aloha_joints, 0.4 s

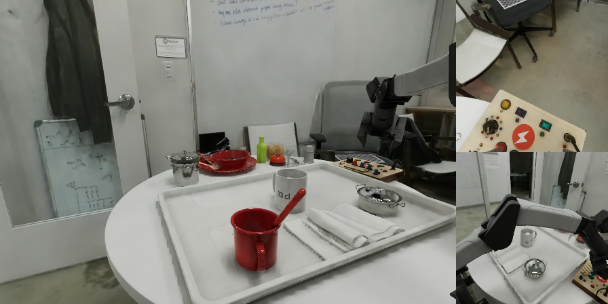R joints -32 147 134 -34 20 27, 516 -365 105, 37 -63 -68, -90 -42 -9, 74. Camera 51 482 316, 85 -46 -25, -49 -87 -3
[-0.555, 2.571, 2.346, -0.593, 0.347, 0.479, 1.00]

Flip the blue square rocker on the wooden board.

[-0.552, 2.531, 2.323, -0.612, 0.340, 0.496, 1.00]
